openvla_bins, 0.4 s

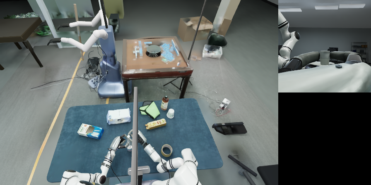R -79 336 1040, -88 -16 -44, -17 -77 62, 17, tips -2 102 117, -12 123 141, -19 82 91, -37 86 78, -52 84 64. L -83 389 1097, 95 1 30, -20 -74 65, 19, tips -30 95 113, -26 114 152, -7 82 92, 3 93 75, 22 92 73. Camera 1246, -2 -66 -75

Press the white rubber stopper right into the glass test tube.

125 129 129 122 124 132 0 128 128 128 128 128 128 128 128 128 128 128 128 128 128 128 128 128 128 128 128 128 0 128 128 128 128 128 128 128 128 128 128 128 128 128 128 128
